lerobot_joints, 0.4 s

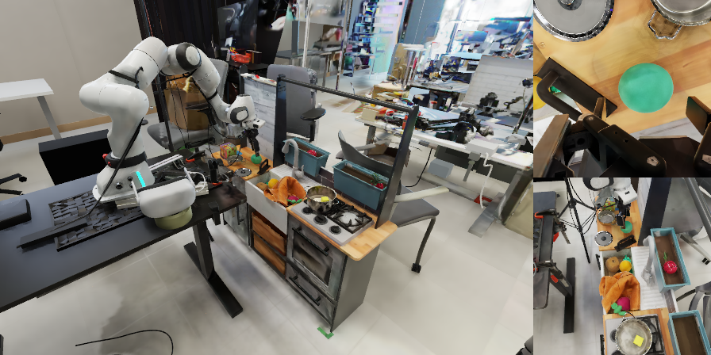R joints 30 61 -17 -92 17 156 28, 670 154 180, 13 -9 -99, 34 94 -4, 86. Camera -124 -1055 890, 50 69 -52, 81 -59 0
{"j1.pos": 30.3, "j2.pos": 60.8, "j3.pos": -16.7, "j4.pos": -92.2, "j5.pos": 16.5, "j6.pos": 156.2, "j7.pos": 27.6, "grip.pos": 96}

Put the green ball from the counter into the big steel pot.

{"j1.pos": 28.2, "j2.pos": 65.3, "j3.pos": -14.6, "j4.pos": -88.8, "j5.pos": 17.4, "j6.pos": 159.4, "j7.pos": 26.7, "grip.pos": 96}
